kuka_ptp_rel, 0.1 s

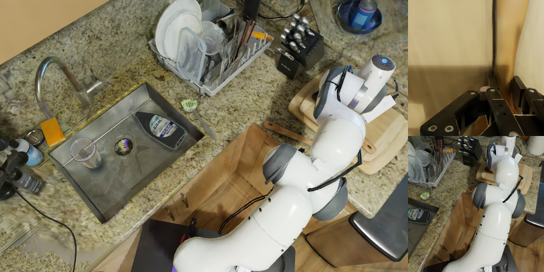R joints -36 59 10 -53 -11 116 -70, 695 -412 49, 5 -5 -100, -68 73 -7, 25. Camera 1 32 1081, 44 8 -90, 18 -98 0

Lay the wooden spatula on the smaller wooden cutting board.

PTP_REL {A1 0.09, A2 0.10, A3 -0.09, A4 0.22, A5 -0.09, A6 -0.19, A7 0.03}
GRIP(4.8)
